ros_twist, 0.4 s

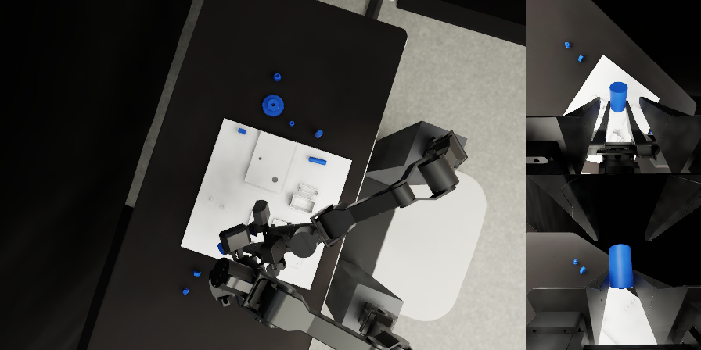R 425 178 162, 85 48 -23, 53 -76 37, 29. L 428 202 215, 48 -8 -87, 53 -76 36, 57. Camera 414 40 1196, 2 -4 -100, -93 -38 0

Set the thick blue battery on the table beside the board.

right_twist: {linear: {x: 0.002, y: 0.000, z: -0.001}, angular: {x: 0.00, y: 0.00, z: 0.00}}
right_gripper: {position: 0.022}
left_twist: {linear: {x: 0.007, y: -0.002, z: -0.018}, angular: {x: 0.01, y: 0.01, z: -0.01}}
left_gripper: {position: 0.057}
